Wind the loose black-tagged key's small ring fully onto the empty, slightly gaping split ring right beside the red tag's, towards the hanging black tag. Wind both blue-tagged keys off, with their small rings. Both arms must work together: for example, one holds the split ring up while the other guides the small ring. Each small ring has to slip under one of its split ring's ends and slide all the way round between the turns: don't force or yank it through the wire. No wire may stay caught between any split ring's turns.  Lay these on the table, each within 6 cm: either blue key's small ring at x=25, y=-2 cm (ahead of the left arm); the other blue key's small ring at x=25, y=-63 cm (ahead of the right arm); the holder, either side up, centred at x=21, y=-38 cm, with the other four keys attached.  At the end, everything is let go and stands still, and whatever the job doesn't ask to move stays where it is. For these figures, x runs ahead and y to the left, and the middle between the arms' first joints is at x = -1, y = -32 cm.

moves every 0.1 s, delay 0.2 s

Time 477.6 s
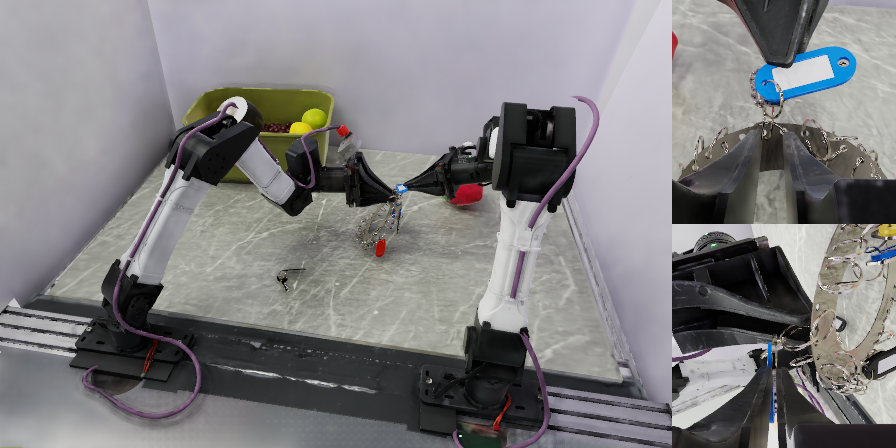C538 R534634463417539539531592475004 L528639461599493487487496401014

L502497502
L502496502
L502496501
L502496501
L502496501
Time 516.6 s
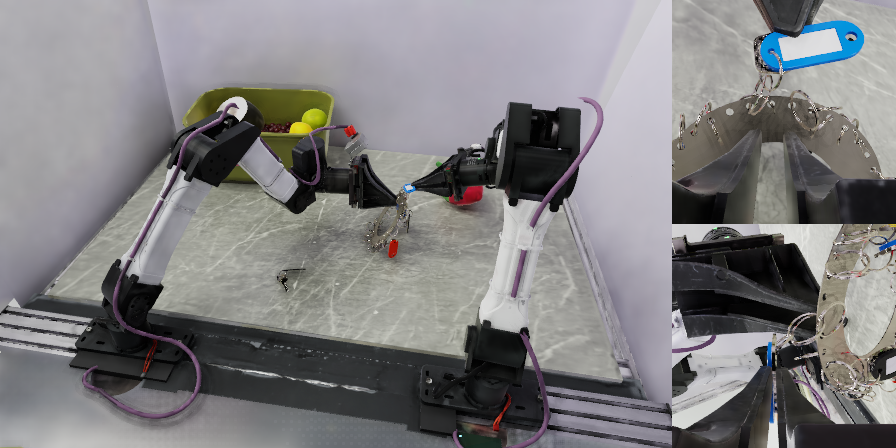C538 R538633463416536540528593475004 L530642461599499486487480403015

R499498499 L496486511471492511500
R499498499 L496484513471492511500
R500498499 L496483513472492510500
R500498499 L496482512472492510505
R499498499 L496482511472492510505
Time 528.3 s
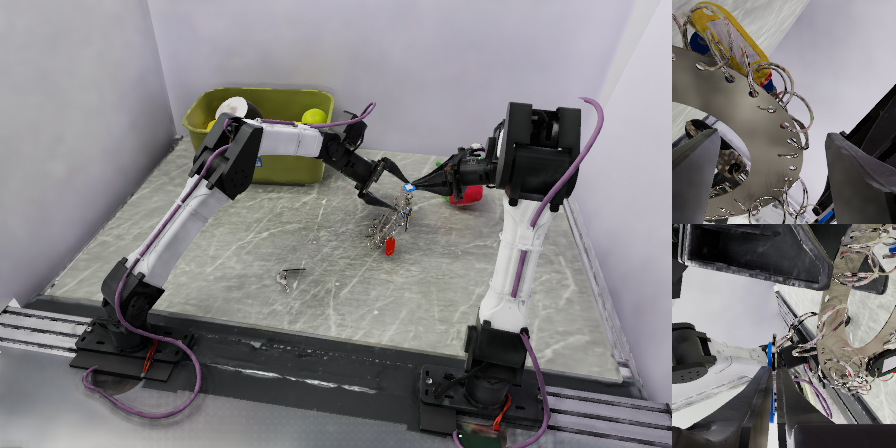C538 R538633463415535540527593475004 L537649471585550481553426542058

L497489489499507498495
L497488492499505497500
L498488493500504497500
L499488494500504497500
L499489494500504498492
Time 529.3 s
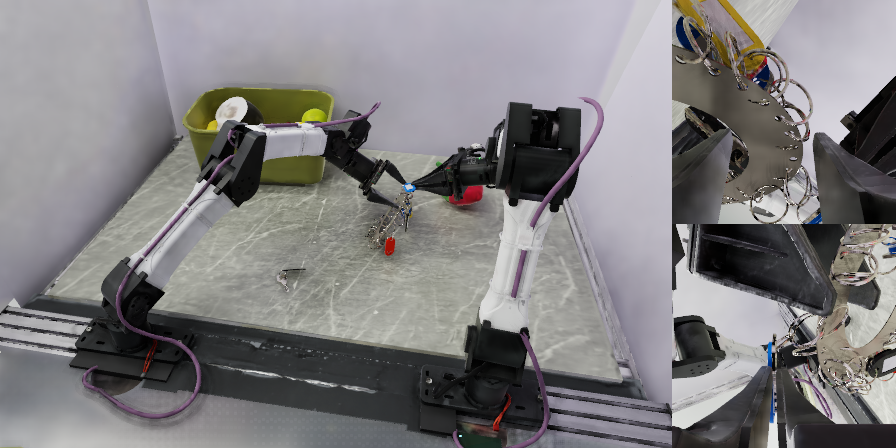C538 R538633463415535540527593475004 L537647468584547471555425538045

L501498501500499500492
L501498501500499500492
L500499501500499500494
hold
hold
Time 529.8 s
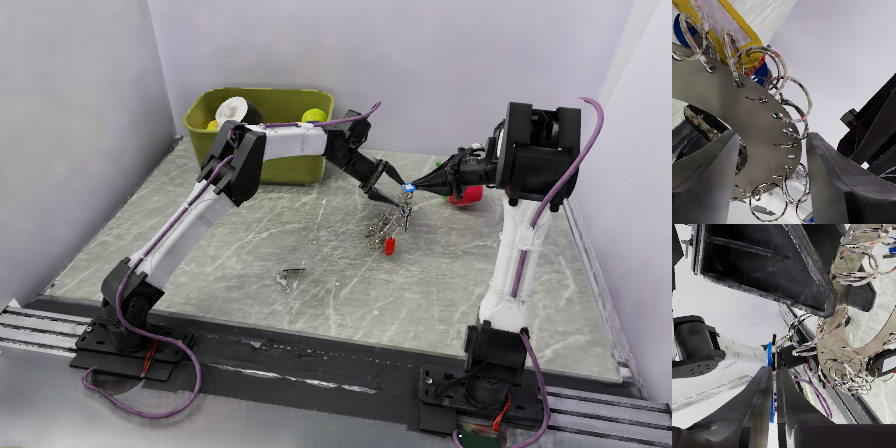C538 R538633463415535540527593475004 L537647468584546471554425537038

hold
hold
hold
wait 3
L500498501
L500497501
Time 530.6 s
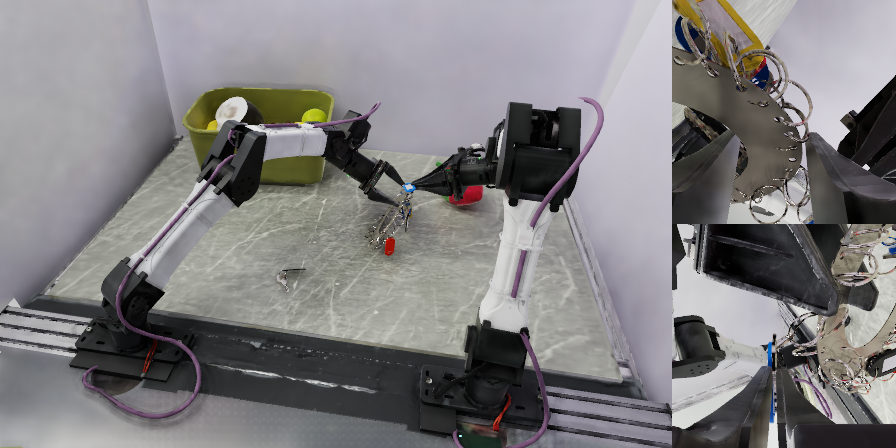C538 R538633463415535540527593475004 L537647468584546471554425538038

L500497501
L500497500
L500497500501500500495
L500497500501500500495
L500497501
L500497501
L500497501
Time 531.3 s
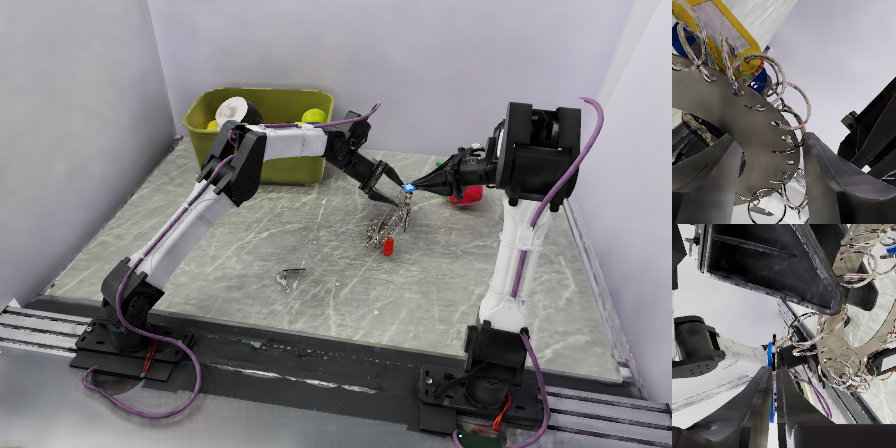C538 R538633463415536540527593475004 L537647468584546471554425538034

L500497500
L500497500
L500498500
L500498501
L500498501
L500498500
L501497500501500499493
L501498500501500499493
L501498500501500499493
L500498501500500499504
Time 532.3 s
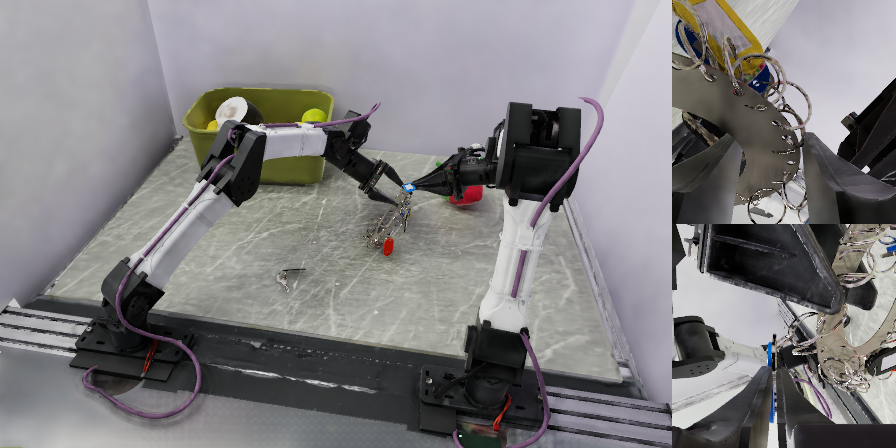C538 R538633463415536540527593475004 L537647468584547472555426538033

hold
L500499500500500499490
hold
hold
hold
L500502500
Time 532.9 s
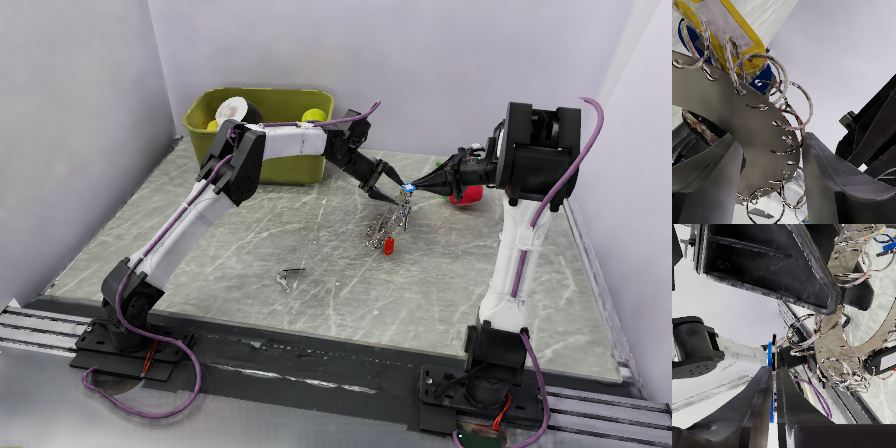C538 R538633463415536540527593475004 L537647468584547472554425538033

L500504499
L500504499
L500504499
L500504499
L500504499
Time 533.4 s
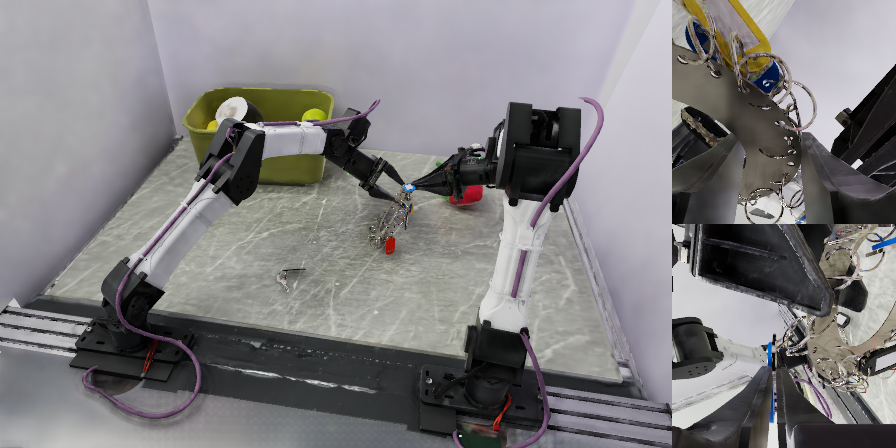C538 R538633463415536540527593475004 L537646469584546473554424537031

L500503499
L500503499
L500503500
L500503499
L500503499
L500503499
L500503500
L499503500
L500503500
L500503499
L500503499
L500503500
L499503500
R497499500502499498497 L497500499501501497489
R495497499503498497497 L494498499502502493490
R493496499505497495497 L491496498504503489490
R493494499506496493497 L489493500507502487490
R491493499506496492497 L488491504510500486485
R490493499506496491497 L489490507512499486485
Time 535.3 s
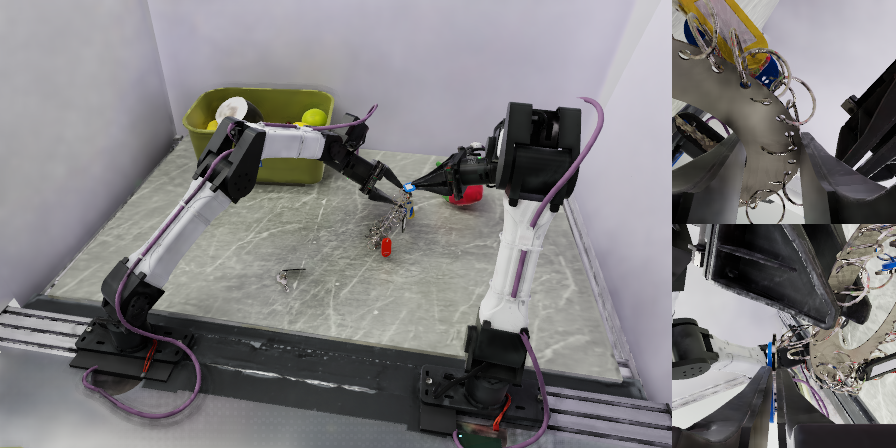C538 R537632463415535540528593477004 L536646466586540469550422538029

R491495499505496491497 L489491508512499486482
R492495499505496490497 L489491509513498485482
R491497499506496491497 L488491509515498483482
R489499497508496491497 L486491510517497482490
R487500497509496492497 L486492510518496481490
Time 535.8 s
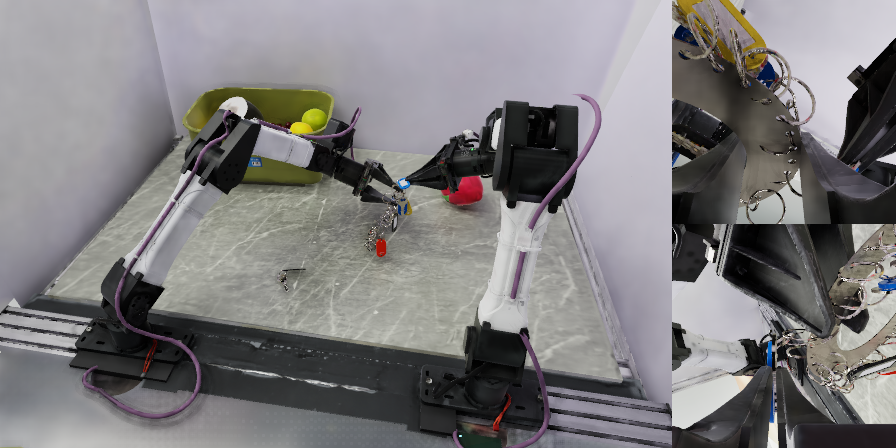C538 R534629462415538537535593486004 L532643464591526467537413534029

R487501497510495492497 L485492512519495480490
R488503498510496492497 L485493513520494480490
R491504500510496492497 L486494514520493481490
R493505500509497493497 L489495515518491484490
R498508501509498496497 L493498516516491488490
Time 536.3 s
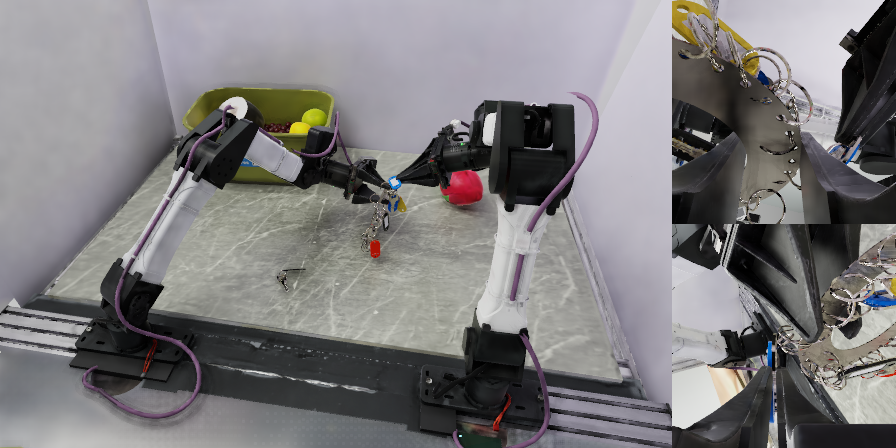C538 R528627460415539535541591497004 L526640462593509466519405526029

R502511502508500499497 L497500515512491492490
R504511501506500500497 L499503514508492496490
R505511501506500502497 L500504513505492497490
R505513501505500504497 L501504512505493498490
R506513500504500504497 L501504512504493498490
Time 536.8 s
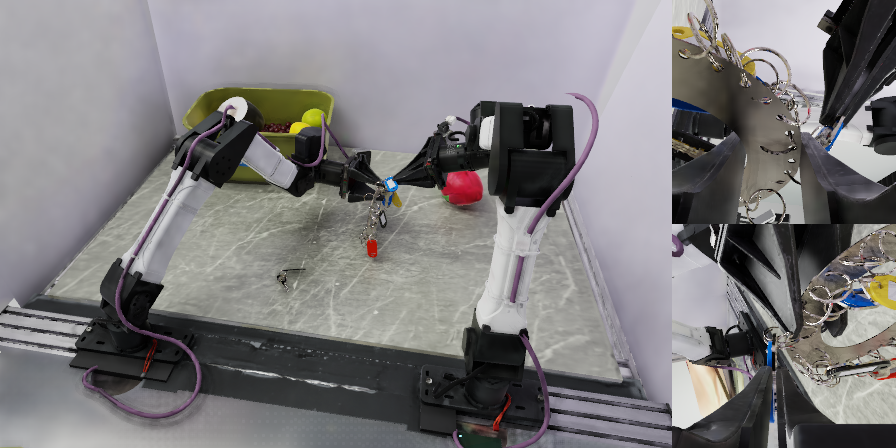C538 R527627460414536536541591507004 L524638463595503468508402516029

R505512501502501502497 L501505511504493499490
R503509503 L501505509502495499490
R502508502 L500505507501496500490
R502509500 L500506505
R502509499497501500497 L500506503
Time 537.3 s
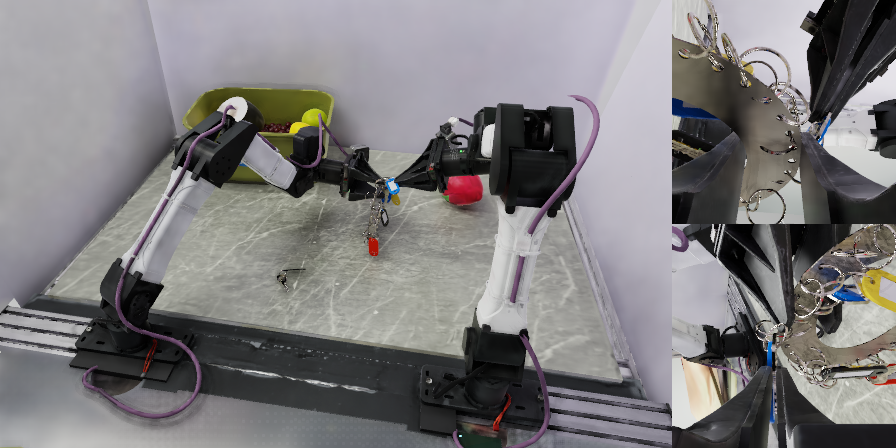C538 R528628460412531537538591514004 L524637465596501472505401512029

R502509499497501500497 L500506502
R501508500497501500497 L500506501
R501507500 L500506501
R501506500 L500506501
R501505501 L500505501
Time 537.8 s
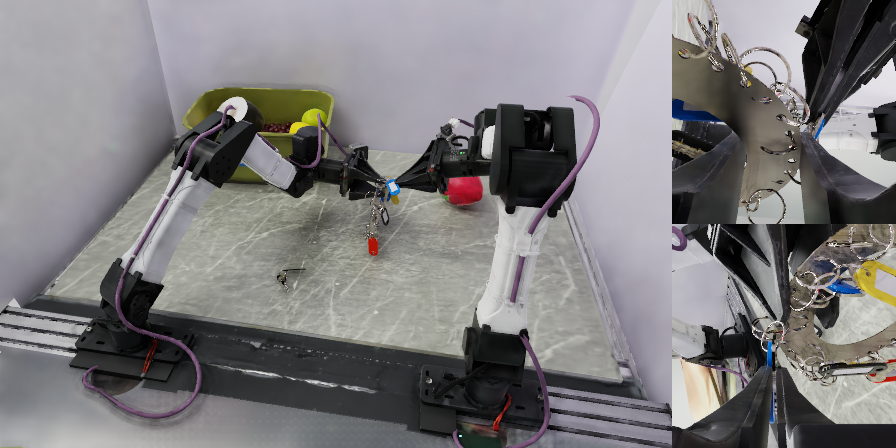C538 R528629460413531537538591514004 L524637466596501473504401511029

R500504501 L500505500
R500503500 L500505500
L500505499
L500505499
L500505499
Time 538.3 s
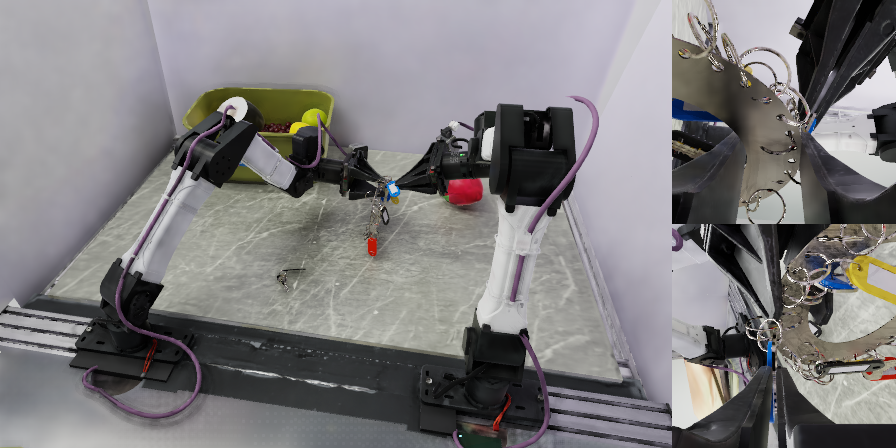C538 R528630460413531537538592512004 L524637466597501474504401511029

L500505500
L500505499
L500505499
L500504499
L500504500
L500504500
L500504500
L500504499
L500504499
L500504499
L500504499
L500504499
L500504499
L500504499
L500504499
L500504499
L500504499
L500504499
R502500499501500504497 L500504499
R504500498502500507497 L500503499
R505499497502500510497 L499503499
R508497497503500512497 L500503499
R509496496503500513497 L500502499
R511495496503500514497 L499502499
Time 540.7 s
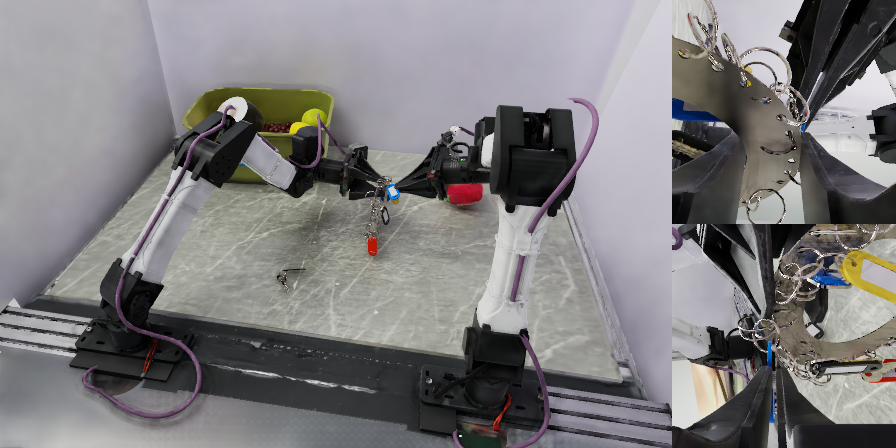C538 R528632460412527538534593512004 L524637466597501474504401512029

R508492499505499511497 L499502499
R509491501505499508497 L499502499
R508492501504499505497 L498502499
R507494499502498504497 L499502499
R507495498501498503497 L499502499
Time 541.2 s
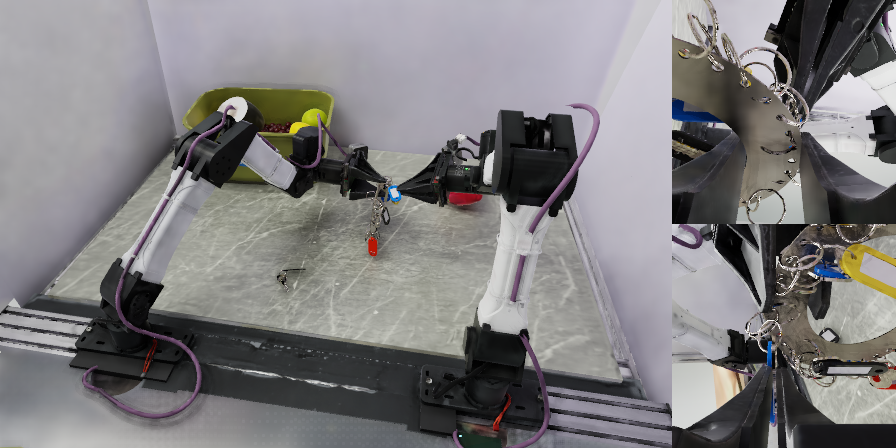C538 R529632459410518540525596513003 L524637466597501475504401512029

R506496498501498503497 L499502499
R506497499 L498502499
R505497500 L497502499
R505497500 L497502499
R504497500 L497502499
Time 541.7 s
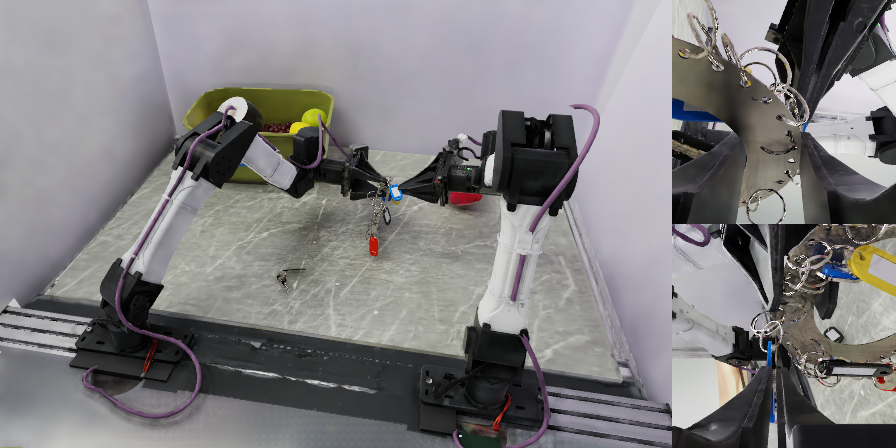C538 R530631459409515539522596514003 L525637466597501475504401512029

R504497501 L497502499
R504497501 L497502499
R504497501 L496502499
R504498501 L496502499
R504498501 L496502499
R504497501 L496502499
R503498501 L496502499
R503498501 L496502499
R503498501 L496502499
R503498501 L496502499
R503498501 L496502499
R505500501499501503497 L496502499
R506502501498501505497 L496502499
R507504501497501508497 L496502499
R508506500496501509497 L496502499
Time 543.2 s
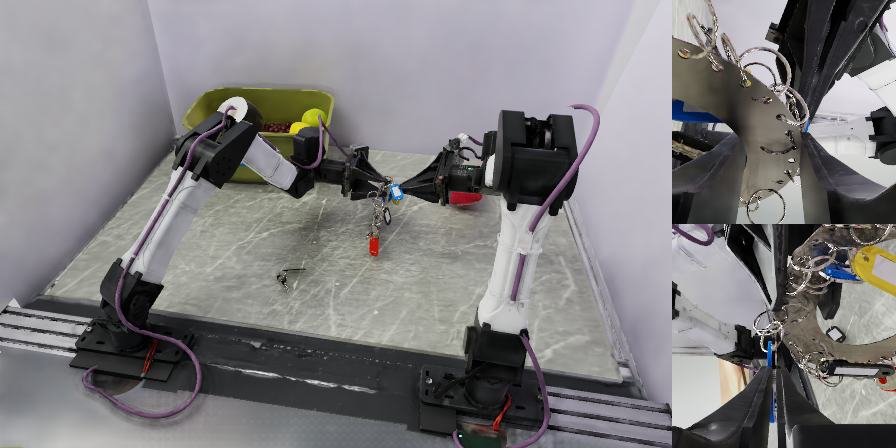C538 R530631459409514538521597514003 L525637466597501476504401512029

R508505501497502508497 L495502499
R508505502497503506497 L495502499
R507505502497504504497 L494502499
R506506502497504504498 L493502500
R506508502496504504498 L493502500
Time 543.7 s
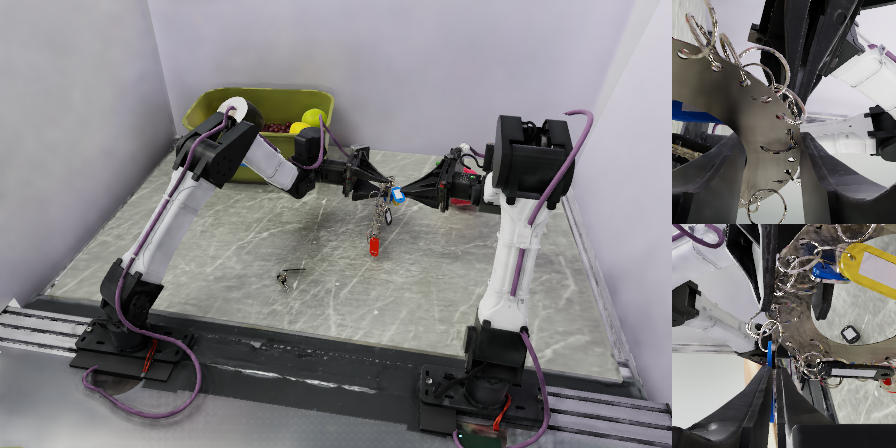C538 R531633459408507537511599511003 L526637466597501477504401512029

R506510502495504504498 L492502500500503501490
R505508502496504503498 L492502500500503501490
R505506502497504502498 L492502500500503501490
R505506502497504501498 L492502500500503501490
R505506502497504501498 L491502500500503501490
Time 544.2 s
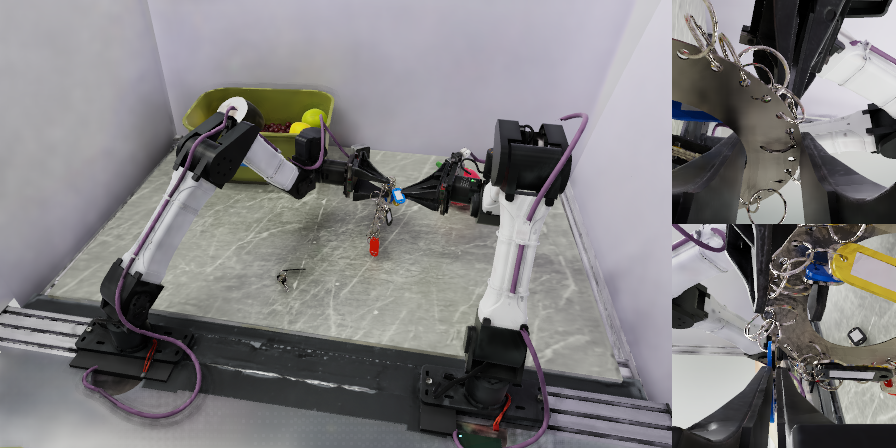C538 R532634459408503538507599509003 L526637466597501477504401512029

R505507501496503501498 L492502500500503501490
R505507501496503500498 L492502500500503501490
R504507502496503500498 L492502500500503501490
R505507502497503500498 L492502500500503501490
R505507502498503500498 L491502500500503501490
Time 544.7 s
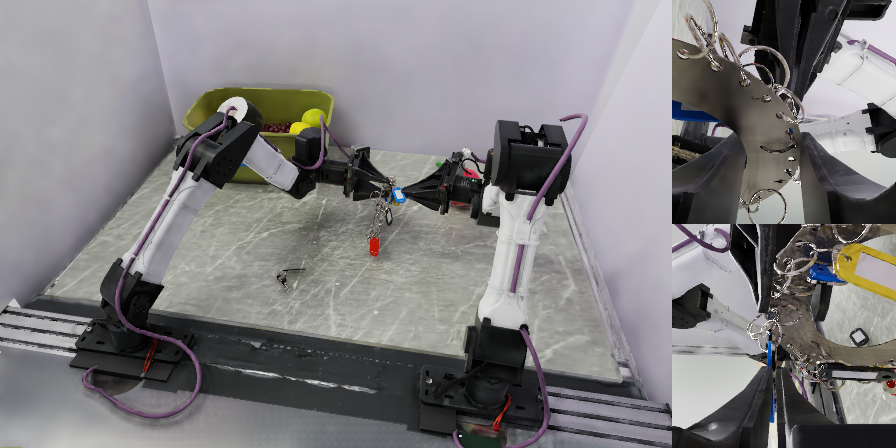C538 R532633459408503538507599508003 L526638466597502477504401512029

R505506502498503500498 L491502500500503501490
R505506502498503500498 L491502500500503501490
R504506502498503500498 L491502500500503501490
R504506502498503500498 L491502500500503501490
R503504502496503497498 L491502500500503501490
R501501502495503494498 L491502500500503501490
R499497501493503491498 L491502500500503501490
R498493501494503489498 L490502500500504501490
R495494501494502488498 L490502500500504501490
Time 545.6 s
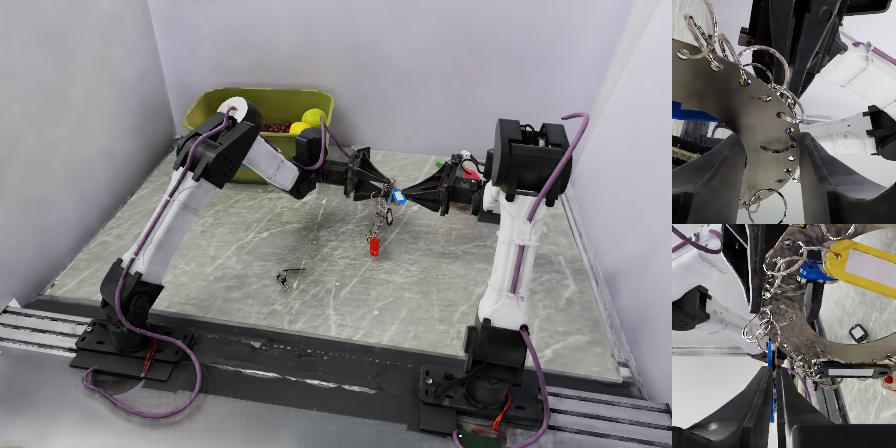C538 R532634459408506538508600505003 L527638466597502477504401512029

R492496499493502487498 L490502500500504501490
R490495498491501486498 L490500500500504501490
R488491498491501485498 L490499500500504501490
R486486498492500484498 L490498500500504501490
R485485496491499483498 L491497500500504501490
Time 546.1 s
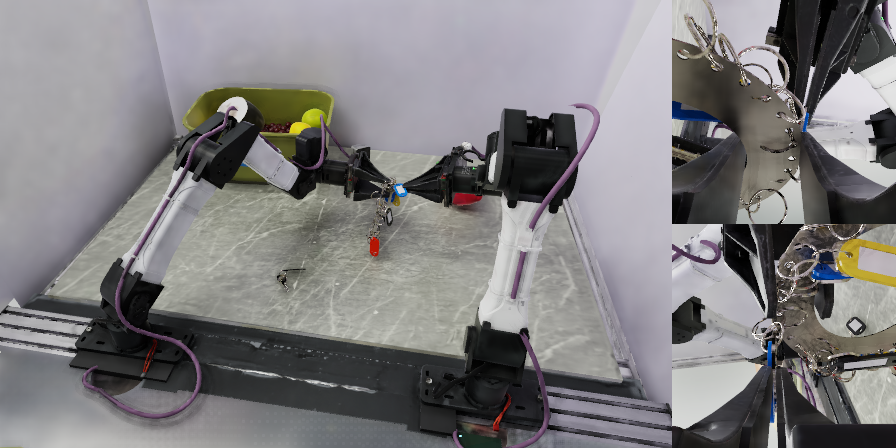C538 R532631460409518538518598496003 L527638466597502477504401512029

R482489491492497486497 L489498496500506505490
R479492486493495490497 L486499491500508508490
R477496481494494493497 L483500488500511512490
R475495481494493495497 L480501484499513514490
R473491482496491496497 L480501481498514515490
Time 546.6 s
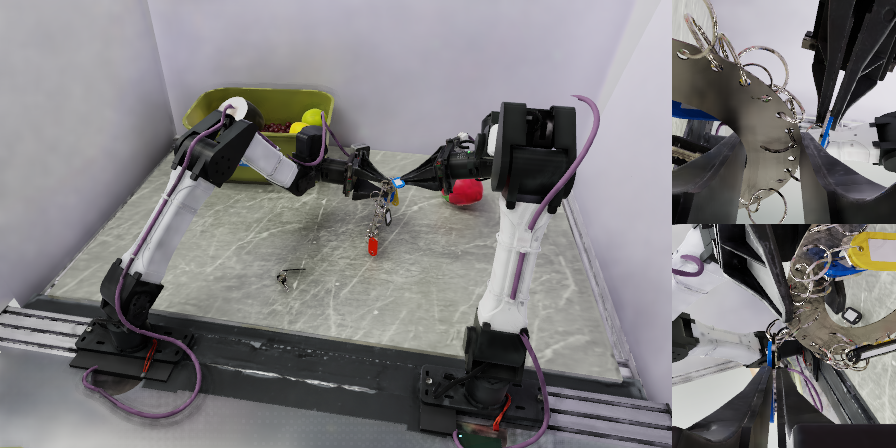C538 R531629461412532535528595484003 L526638466597505476508401511029

R473489484497491496497 L480501477497514516490
R474488484498491496497 L480501475496513516490
R475491483497491496497 L480501475495512516490
R473494482496491497497 L478503474495512517490
R471497481496491499497 L477505473496513518490
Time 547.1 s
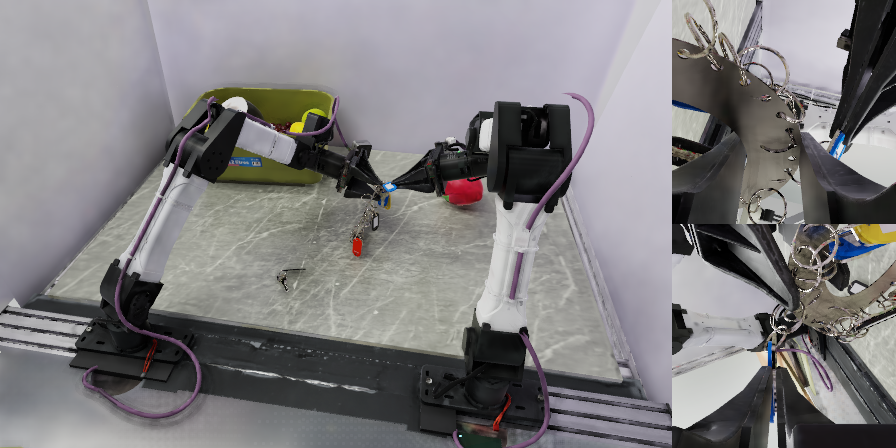C538 R525628456411536527531593478003 L522639463592521466524403504029

R470498481495491500497 L477506474498514518490
R470500481495492501497 L478506474499514518490
R470502479493492501497 L477507473500513518490
R471503479492492502497 L478507473501513518490
R475500482494493502497 L483504477502510514490
